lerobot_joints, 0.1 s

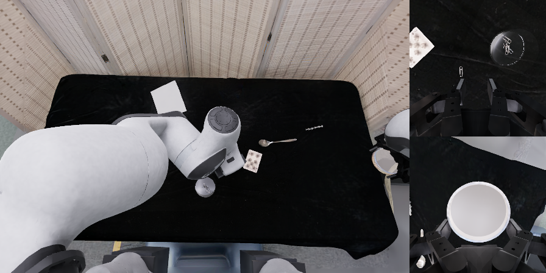R joints -15 -7 -25 -142 -5 135 -9, 358 -542 205, 0 0 -100, -95 -32 0, 81. L joints -7 6 -30 -144 10 151 59, 376 -34 117, 4 1 -100, -52 86 -2, 33. Camera 133 -9 861, 41 2 -91, 4 -100 -1
{"right_j1.pos": -14.9, "right_j2.pos": -7.0, "right_j3.pos": -24.6, "right_j4.pos": -141.9, "right_j5.pos": -4.6, "right_j6.pos": 135.2, "right_j7.pos": -9.2, "right_grip.pos": 95, "left_j1.pos": -6.8, "left_j2.pos": 6.2, "left_j3.pos": -29.9, "left_j4.pos": -144.3, "left_j5.pos": 10.1, "left_j6.pos": 151.1, "left_j7.pos": 58.6, "left_grip.pos": 39}

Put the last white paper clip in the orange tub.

{"right_j1.pos": -14.9, "right_j2.pos": -7.0, "right_j3.pos": -24.6, "right_j4.pos": -141.9, "right_j5.pos": -4.6, "right_j6.pos": 135.2, "right_j7.pos": -9.2, "right_grip.pos": 49, "left_j1.pos": -7.4, "left_j2.pos": 17.0, "left_j3.pos": -27.8, "left_j4.pos": -135.4, "left_j5.pos": 14.9, "left_j6.pos": 149.5, "left_j7.pos": 57.3, "left_grip.pos": 39}
